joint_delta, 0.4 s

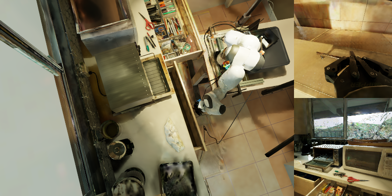R joints 53 32 -2 -128 -60 151 98, 353 370 90, 35 -21 -91, -9 96 -26, 1. Camera 796 507 1773, -3 -18 -98, -98 19 0

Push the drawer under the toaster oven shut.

R461559497607525494412499
